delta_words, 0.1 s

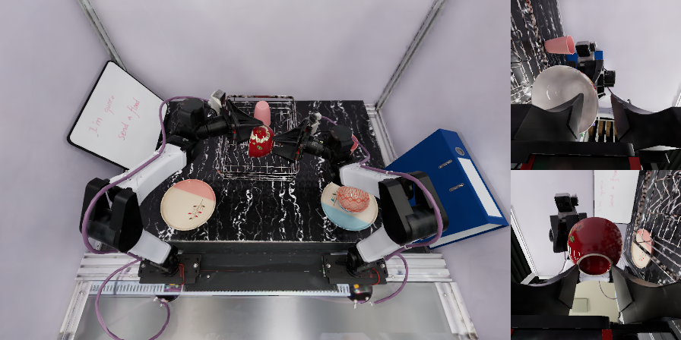R 59 599 449, -93 0 38, 0 100 0, 59. L -4 543 470, 91 11 40, 15 -99 -6, 48. Camera 854, -1 86 51, 100 1 0

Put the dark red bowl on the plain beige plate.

R close 41 L up 2 away 1 tipaway 0 open 1
